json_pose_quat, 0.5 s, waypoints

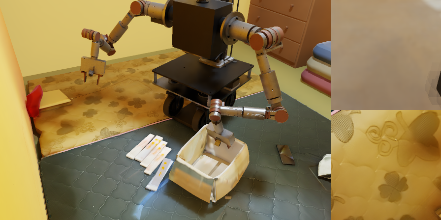R 460 -451 359, 29 -1 -96, 61 -77 20, 72. L 205 383 165, -46 -1 -89, 0 -100 1, 72. Camera 1320 938 1210, -62 -55 -56, -66 75 0
{"right": {"position": [0.460, -0.451, 0.359], "rotation": [0.056, 0.930, 0.337, 0.138], "gripper": 0.072}, "left": {"position": [0.205, 0.383, 0.165], "rotation": [0.003, 0.971, 0.002, -0.238], "gripper": 0.072}}

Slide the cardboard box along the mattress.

{"right": {"gripper": 0.071}, "left": {"position": [0.207, 0.393, 0.215]}}
